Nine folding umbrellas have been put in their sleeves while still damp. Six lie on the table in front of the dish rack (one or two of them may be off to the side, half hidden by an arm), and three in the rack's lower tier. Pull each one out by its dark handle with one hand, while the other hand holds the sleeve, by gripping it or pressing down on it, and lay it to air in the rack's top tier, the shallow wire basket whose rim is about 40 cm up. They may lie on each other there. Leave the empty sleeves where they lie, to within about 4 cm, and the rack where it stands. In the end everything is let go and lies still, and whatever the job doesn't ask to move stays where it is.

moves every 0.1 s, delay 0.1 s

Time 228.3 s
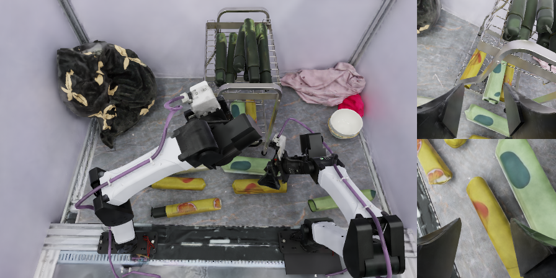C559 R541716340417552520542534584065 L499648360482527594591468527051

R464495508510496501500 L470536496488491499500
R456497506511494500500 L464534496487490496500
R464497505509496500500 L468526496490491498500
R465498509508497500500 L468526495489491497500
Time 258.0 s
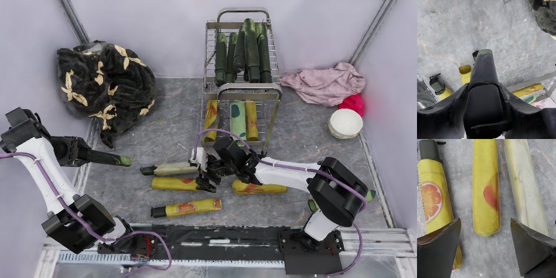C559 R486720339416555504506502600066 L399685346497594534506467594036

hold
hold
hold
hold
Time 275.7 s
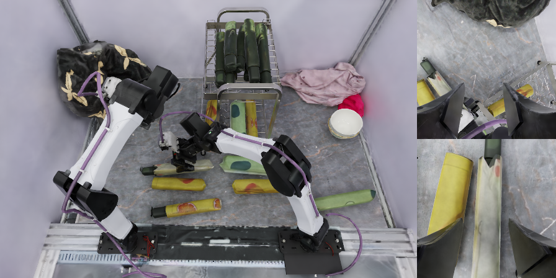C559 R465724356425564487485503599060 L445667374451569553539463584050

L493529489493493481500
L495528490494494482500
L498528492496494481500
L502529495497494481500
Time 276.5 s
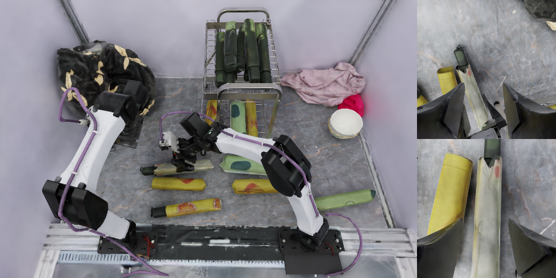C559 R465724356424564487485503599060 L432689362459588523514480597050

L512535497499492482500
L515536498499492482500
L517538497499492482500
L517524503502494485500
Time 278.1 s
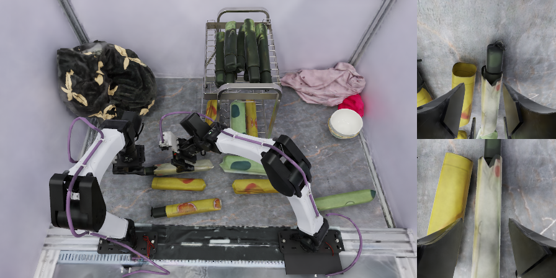C559 R465724356425564487485503599060 L435720350483599498487500599050

L512512507501498494500
L512509507502498494500
L511506507502499495500
L511504508502499495500
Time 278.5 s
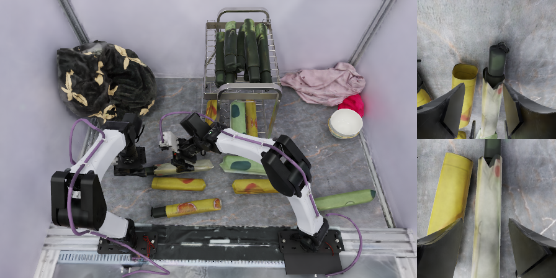C559 R465724356425564487485503599060 L435723350485599496486502599050

L510504508502499495500
L510504508502499495500
L510503508502499495500
L509503507502500496500
L507502505502500497500
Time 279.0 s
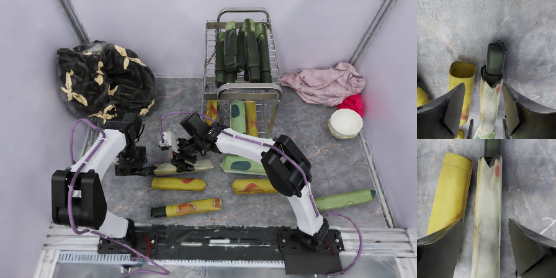C559 R465724356425564487485503599060 L436723351488599497485501599050

L505501503
L503500500
hold
hold
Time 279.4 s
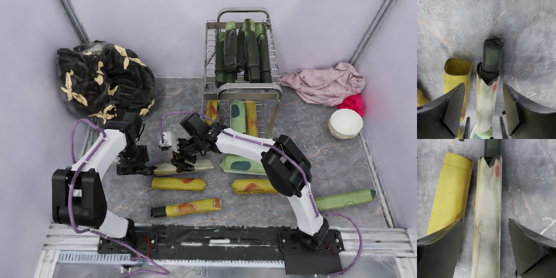C559 R465724356425564487485503599060 L438724352490599498484500599050

hold
R497508501500502500500
R495515503500504500500
R493523503500505500500 L499507502500503501500
R492527504500506500500 L499515504500505501500
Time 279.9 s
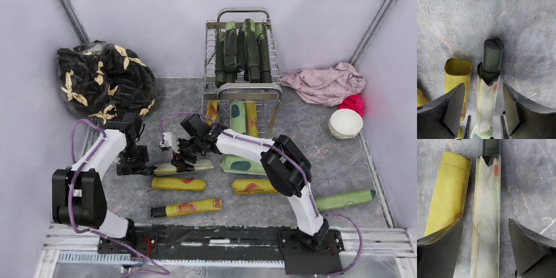C559 R465726357424564489486502599060 L438724352490599498484500599050

R491530503499505500500 L499522506500505501500
R489528501499503500500 L499526507500506501500
R488523500 L498527507501505501500
R488519498 L498526507502505501500
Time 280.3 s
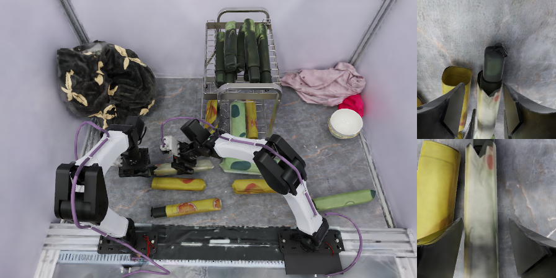C559 R465734358425565491490502599060 L438730352490599496486502599050

R490513498 L498522507502504501500
R492509498 L498520506502504501500
R497511496498502499500 L498514506502503501500
R500515494497502497500 L498508506502503501500
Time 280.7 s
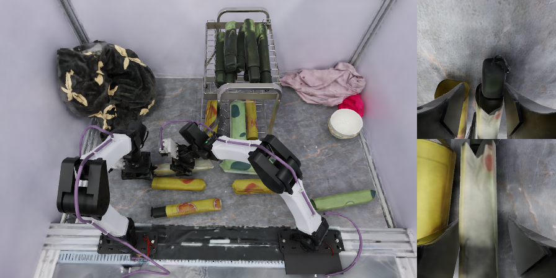C559 R463738358424565492490501599060 L438737352490599497488502599050

R502518493496502496500 L498504505502503501500
R503519492496502496500 L498503504
R504521491495502495500 L498503502
R505523491495502494500 L498503501
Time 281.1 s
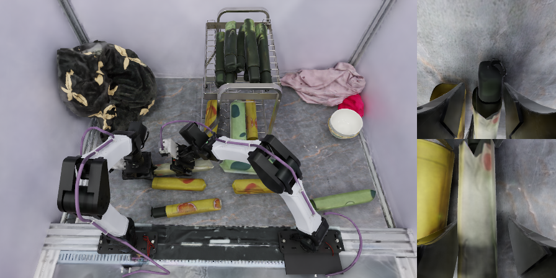C559 R463738359424565492490501600060 L438738353490600499488500599050

R506523489495501494460 L497506500
R506522489495501494460 L497508498498502501500
R506522488495501494460 L497509497
R507522488495502494460 L497506496
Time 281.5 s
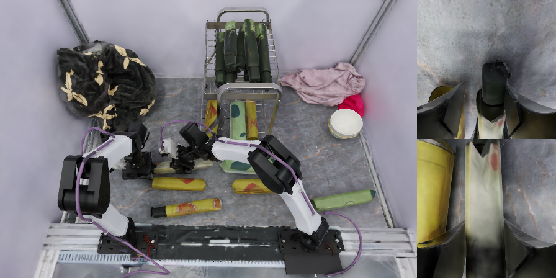C559 R462738359424564492490500600041 L438739354490599499490500599050

R507523488495501494460 L498504496
R507523488495501494460 L498502497
R507523488495501493490 L498502496
R507523488495501493490 L498502496
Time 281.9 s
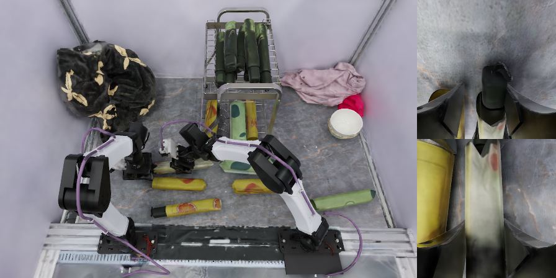C559 R462738358423564493491500600041 L438740354490599499490500600050

R507523488495501493490 L498502496
R507522488495501493490 L498502496
R507523488495501493490 L498501496
R507522489495501493490 L498501496
R507522488495501493490 L498501497
R507522488495501493490 L498501497
R507523488495501493490 L499501497
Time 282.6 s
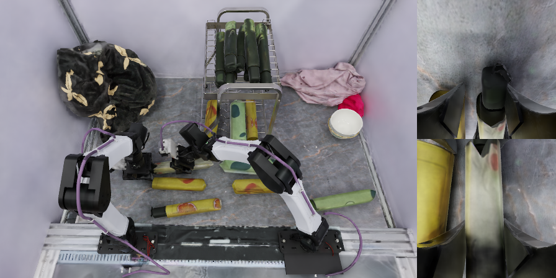C559 R462738358423564493491500600041 L438740354490599499491500600050

R507523488495501493490 L499500497
R507523488495501493490 L499500497
R507523488495501493490 L499500497
R507523488495501493490 L499500497
R507522489495501493490 L499500497
R507522488495501493490 L499500497
R507523488495501493490 L499500497
R507522488495501493490 L499500497
R507522489495501493490 L499500497
R507522489495501493490 L499500497
R507523488495501493490 L499500497
R507522488495501493490 L499500497
R507523488495501493490 L499500497499500501460
R507523488495501493490 L499500497499500501460
R507522490495502493490 L500500496498500501461
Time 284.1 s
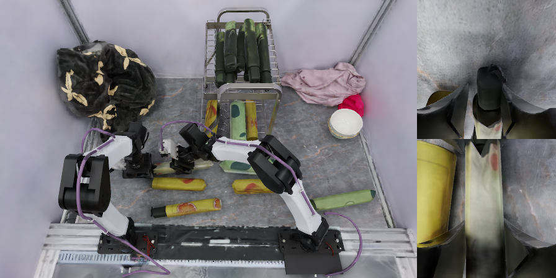C559 R462738357423564491489501599041 L437740354489599499490500599035

R508522494495503493490 L502500496498501500471
R508522494495503493490 L502501496498501500471
R508522494495503493490 L502500497498501500471
R504511496497503497490 L497498497499501500490
R499501499498502501490 L491495497500501500490
R499499499498502502490 L480492496500501502490
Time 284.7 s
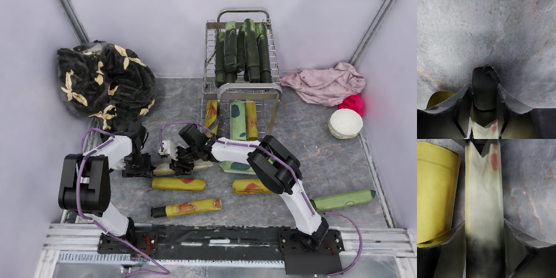C559 R462738357423564491489501599041 L437740354489599499489500599029

R499497499498502503490 L469488495500502503490
R500497500498503502490 L457487495500502511490
R502497502498503501490 L450486498501503518490
R504498504498504500490 L457487503503504519490
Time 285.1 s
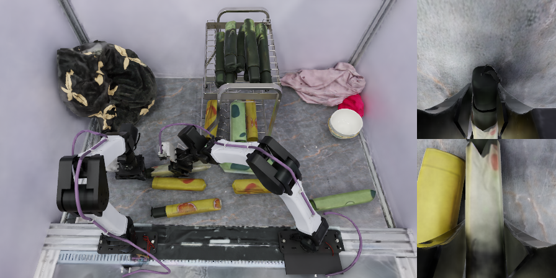C559 R460738355422561489487501599041 L430740350489599493487505599029

R505498506498504499490 L449487505504505524490
R506498507499504499490 L440487505503506529490
R506498507499504499490 L441487505503506529490
R506498507499504499490 L435487506503506532490
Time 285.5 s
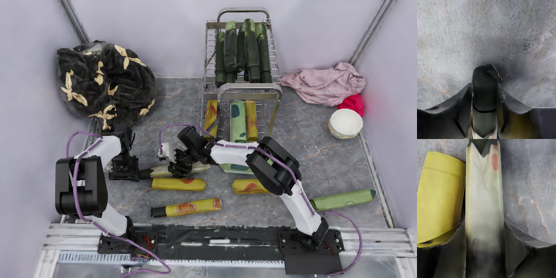C559 R460738354421561488487502599041 L423739349480598491486506599029

R506498507499503499490 L430486506503506535490
R505498506500503499490 L431486506503506535490
R505498506 L422486505502506539490
R505498505 L414486503501505543490
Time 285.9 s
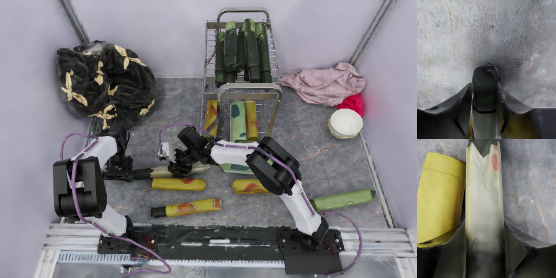C559 R460738354421560489487502599040 L417738349474596492487505599029

R505498505 L418487503501505542490
R505498505 L426486503500504540490
R505498505 L435484505500505537490
R505498505 L433483505501504533490
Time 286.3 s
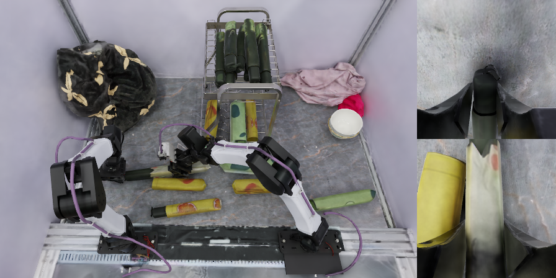C559 R460738354421560489488503599041 L409739348464593492487503599029

R505498505 L427483503501504531490
R505498505 L423483502500503530490
R504498505 L427483503501503529490
R504498505 L436482506501504528490
